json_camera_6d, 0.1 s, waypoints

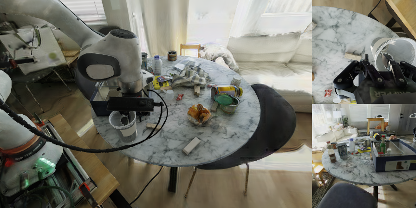R -90 63 607, -1 73 68, -100 -3 2, 40. Camera 576, -6 -73 -68
{"arm": {"position": [-0.090, 0.063, 0.607], "rotation": [-0.031, 0.684, -0.729, -0.999, -0.030, 0.015], "gripper": 0.040}}

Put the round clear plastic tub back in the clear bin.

{"arm": {"position": [-0.090, 0.062, 0.607], "rotation": [-0.030, 0.686, -0.727, -1.000, -0.028, 0.014], "gripper": 0.000}}
